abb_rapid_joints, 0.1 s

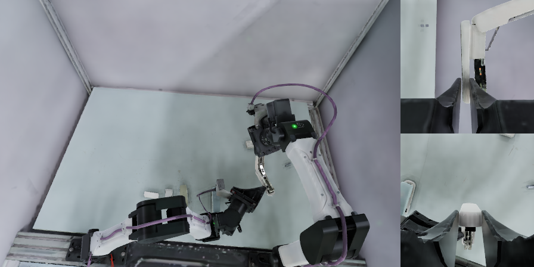R joints 13 90 87 -61 -6 -13, 336 -220 213, 43 19 -88, 45 -89 3, 28. L joints -76 139 72 67 -46 -89, 234 -241 109, 87 -50 1, -1 0 100, 9. Camera -84 -28 938, 54 2 -84, 7 -100 2
T_ROB_R: MoveAbsJ [12.9,89.6,87.3,-60.6,-5.6,-13.4], vmax, fine, tool0;
T_ROB_R: g_MoveTo 28.1;
T_ROB_L: MoveAbsJ [-76.4,138.7,71.6,67.0,-46.4,-89.4], vmax, fine, tool0;
T_ROB_L: g_MoveTo 8.8;

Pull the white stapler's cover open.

T_ROB_R: MoveAbsJ [13.6,90.4,88.1,-59.0,-5.6,-12.1], vmax, fine, tool0;
T_ROB_R: g_MoveTo 23.1;
T_ROB_L: MoveAbsJ [-76.0,138.5,72.0,66.9,-47.4,-89.3], vmax, fine, tool0;
T_ROB_L: g_MoveTo 0.0;
